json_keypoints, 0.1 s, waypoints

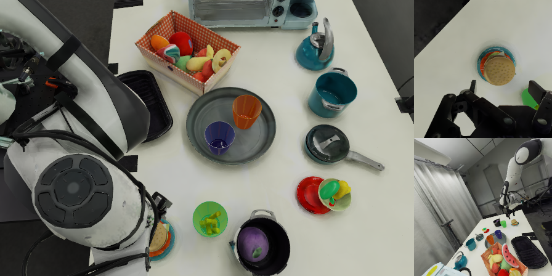R 441 -379 104, -1 1 -100, 65 76 0, 88. Camera 559 -465 692, 4 45 -89, 100 -9 0
{"arm": {"points": [441.4, -379.6, 223.8, 405.4, -419.6, 103.6, 476.0, -337.6, 103.9]}}

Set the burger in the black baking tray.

{"arm": {"points": [441.3, -371.5, 193.1, 405.6, -413.1, 73.5, 475.5, -330.4, 72.8]}}
